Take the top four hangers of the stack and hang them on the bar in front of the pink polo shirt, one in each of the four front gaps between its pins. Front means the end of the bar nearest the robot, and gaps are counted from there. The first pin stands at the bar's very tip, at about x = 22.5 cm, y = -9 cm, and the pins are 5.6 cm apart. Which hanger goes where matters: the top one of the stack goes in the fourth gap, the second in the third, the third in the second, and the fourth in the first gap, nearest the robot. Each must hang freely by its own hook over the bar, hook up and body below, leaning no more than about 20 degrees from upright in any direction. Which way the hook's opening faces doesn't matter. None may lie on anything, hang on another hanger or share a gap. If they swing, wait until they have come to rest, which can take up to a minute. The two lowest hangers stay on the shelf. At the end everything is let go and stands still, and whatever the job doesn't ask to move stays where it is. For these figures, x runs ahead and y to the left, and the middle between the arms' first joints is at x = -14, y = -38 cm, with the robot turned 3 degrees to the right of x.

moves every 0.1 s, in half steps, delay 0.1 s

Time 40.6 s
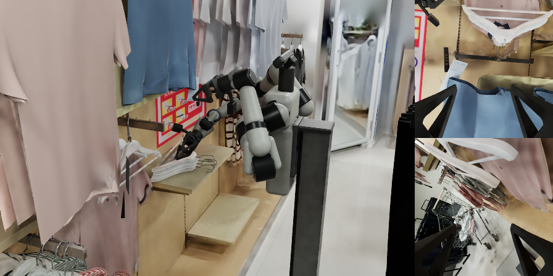C520 R467681702447543427466568565089e564622769 L490599645418543537462507408089e542639573

R487506567547470495500
R485504560545470493500
R484500554545472493500
R484500556545472493500
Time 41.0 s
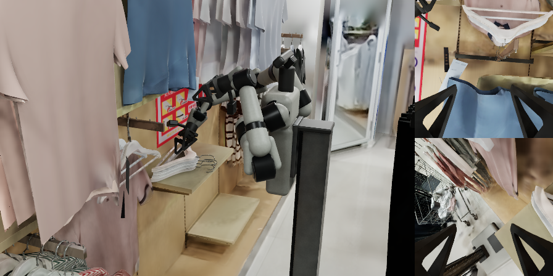C520 R466684719463568437457547577089e559612767 L490599645418543537462507408089e542639573

R486502554546472491500
R489506553547474487500
R489506553547476487500
R485504552547476487500e454480462
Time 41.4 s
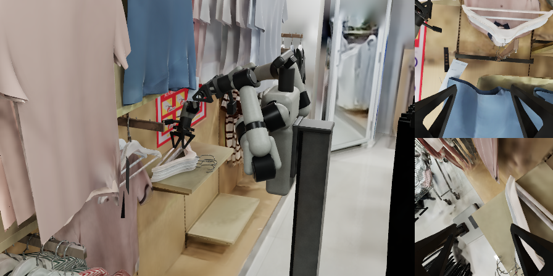C520 R465686734479588458447526581089e551605761 L490599645418543537462507408089e542639573

R485506552547476485500e453484457
R486508548548476483500
R488514547548478483500
R484516546548478483500
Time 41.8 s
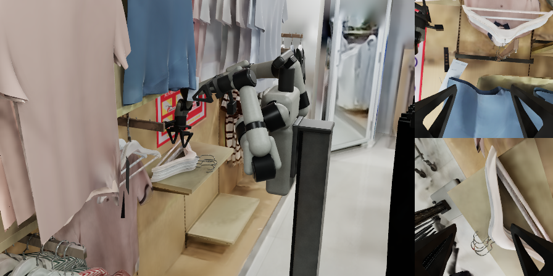C520 R464688748495599488438507578089e543602753 L490599645418543537462507408089e542639573

R485526533539482485500
R487534519530484487500
R488536497514488493500
R493540486505492497500
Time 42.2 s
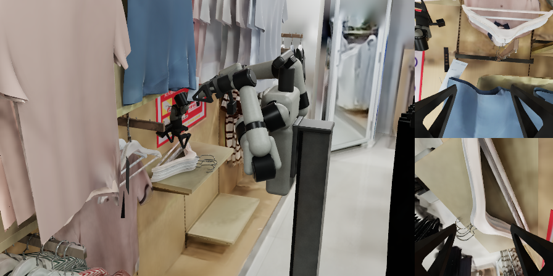C520 R463693757505599512431494572089e535603744 L490599645418543537462507408089e542639573

R494524484
R492508490
R489500493
R487498493
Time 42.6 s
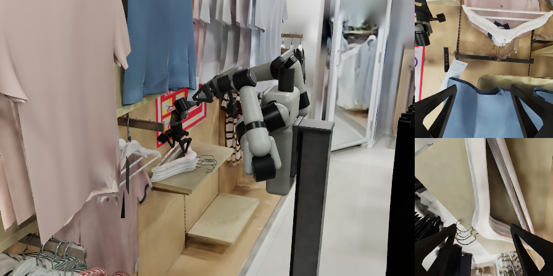C520 R464698756507599512431496572089e534606743 L490599645418543537462507408089e542639573

R487498493
R489498493
R492500492
R495500497
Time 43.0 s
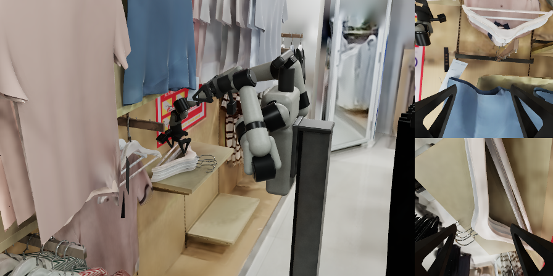C520 R463698756506599513430495571089e534606743 L490599645418543537462507408089e542639573

R497500497
hold
hold
hold
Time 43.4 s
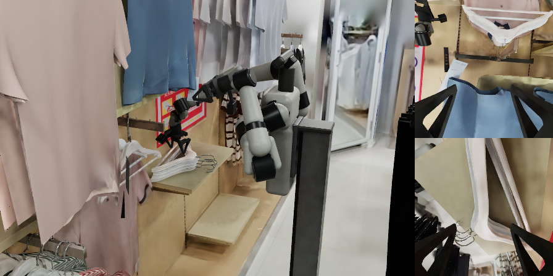C520 R462698755506599513429495570089e533607742 L490599645418543537462507408089e542639573

R495522497500496498460
R490546491500492498460
R494564484499492498467
R497570481497494497488
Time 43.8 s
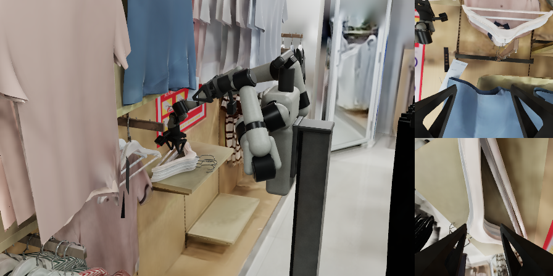C520 R460702756505599516427493568048e532609741 L490599645418543537462507408089e542639573

R494550490
R498534493
R498522493
R497514495
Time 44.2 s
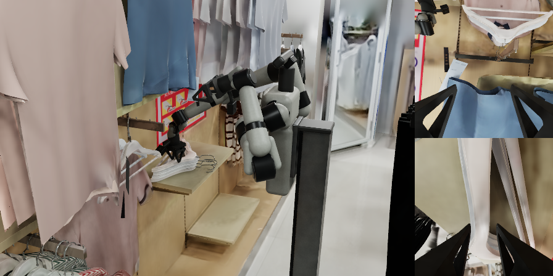C520 R460711755506599515425494566041e530616738 L490599645418543537462507408089e542639573

R499508496
R501506496
R500502498498500500460
R499502498498500500460
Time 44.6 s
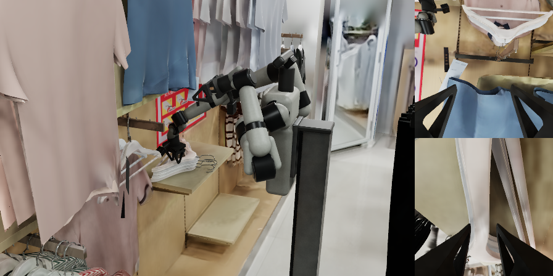C520 R460712755505599515425494566034e529617737 L490599645418543537462507408089e542639573

R500502498500500500472
R501502496498500500477
R502502499498500500478
R502502499500502500478
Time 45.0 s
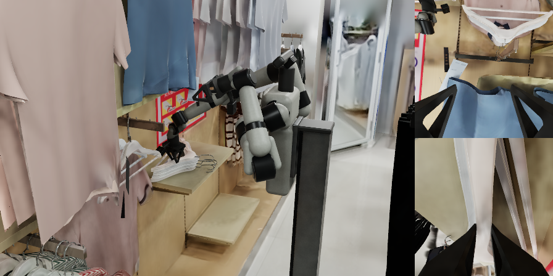C520 R459712755505599515425494566023e529616737 L490599645418543537462507408089e542639573

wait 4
R502488500
R502474499
R509450498496504499490
R516430510498510500490
R534416504494522499490
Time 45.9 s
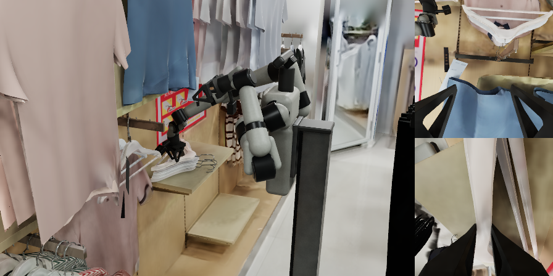C520 R460708750505599512425496566023e531613739 L490599645418543537462507408089e542639573

R552416490489530495490
R565420481483536494490
R569422480481540495490
R571430479479540495490
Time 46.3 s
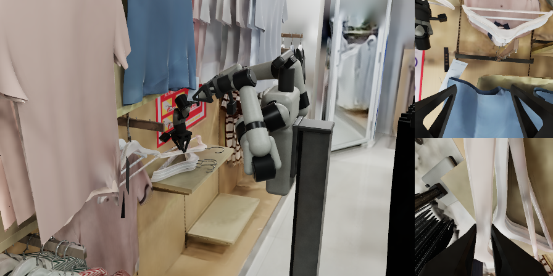C520 R471693743511599499440508580023e537604747 L490599645418543537462507408089e542639573

R574438477475540492490
R567448471468538494490
R560456466466536498490
R553474462461534500490
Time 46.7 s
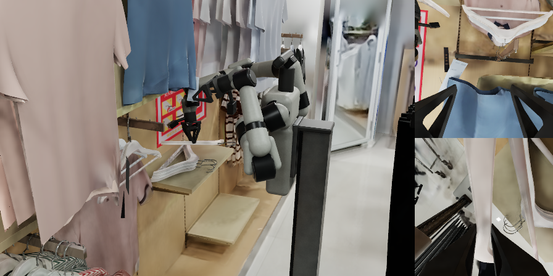C520 R483679734511596474463528589023e548600757 L490599645418543537462507408089e542639573

R541482459460534504490e562484534
R523492456459532508490e560482525
R516494454460530511490
R502494449461532517490
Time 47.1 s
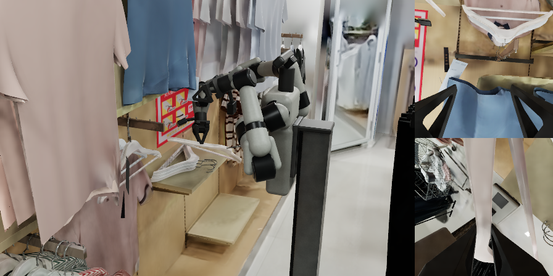C520 R490677722499584445480554582023e559601765 L490599645418543537462507408089e542639573

R509506449462532513490
R504514450462534511490
R496510450462536513490
R493506445464538514490
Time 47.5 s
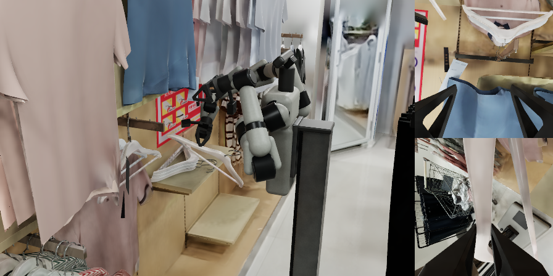C520 R489676709476564427488573567023e568604769 L490599645418543537462507408089e542639573

R491508444462538511490
R489506444465538510490
R485502443465538510490
R487496437463538507490
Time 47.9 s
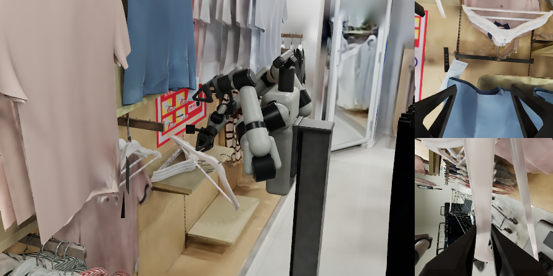C520 R486677697450540423496587549023e573613771 L490599645418543537462507408089e542639573

R487496437463538507490e509582498
R488492433464536505490e504594493
R487490429462536505490
R486484431462536505490
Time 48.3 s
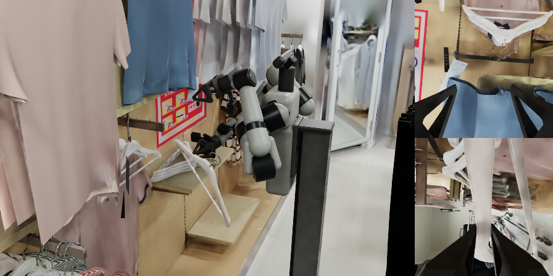C520 R483676686428519434503597525023e575628770 L490599645418543537462507408089e542639573

R486476431462536505490
R487470429462536503490
R486464431462536503490
R485458428461536500490e481620411
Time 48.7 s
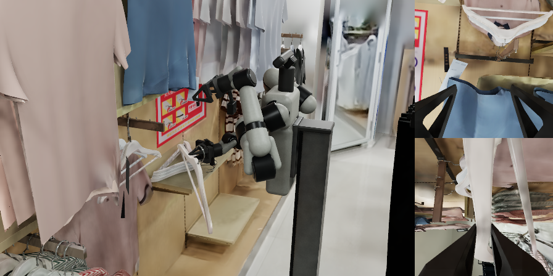C520 R479673675411504454504600500023e572648762 L490599645418543537462507408089e542639573

R485458428461536500490e481616394
R485456430459536498490
R484456434461536499490
R486450439465532499490
